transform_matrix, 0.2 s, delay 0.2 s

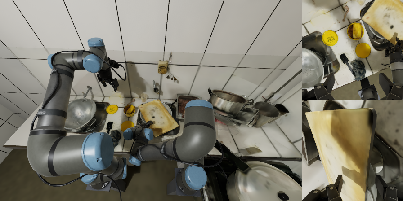R 395 -20 65, 60 -44 -67, -35 61 -71, 67. L 456 255 443, 1 0 -100, -40 -92 0, 88. Camera -121 -46 984, 67 2 -75, 4 -100 1
right matrix: -0.722 -0.347 0.598 0.395 -0.658 0.610 -0.441 -0.020 -0.212 -0.712 -0.669 0.065; gripper: 0.067
left matrix: 0.915 -0.403 0.007 0.456 -0.403 -0.915 -0.003 0.255 0.008 0.000 -1.000 0.443; gripper: 0.088

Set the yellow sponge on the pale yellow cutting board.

right matrix: -0.722 -0.347 0.599 0.383 -0.659 0.608 -0.442 -0.012 -0.211 -0.714 -0.668 0.080
left matrix: 0.915 -0.404 0.007 0.456 -0.404 -0.915 -0.003 0.255 0.008 0.000 -1.000 0.443
